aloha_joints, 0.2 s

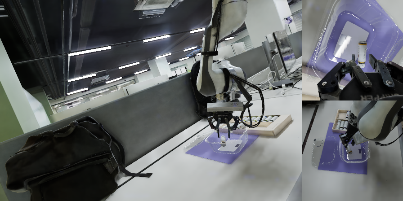R joints -16 33 15 -132 30 176 23, 553 -27 43, 22 14 -97, 82 50 26, 37. Camera 70 572 362, 85 -52 -5, -50 -79 -37
[-0.281, 0.575, 0.254, -2.306, 0.531, 3.077, 0.398, 0.45]

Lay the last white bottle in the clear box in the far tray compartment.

[-0.283, 0.585, 0.255, -2.299, 0.529, 3.082, 0.387, 0.44]
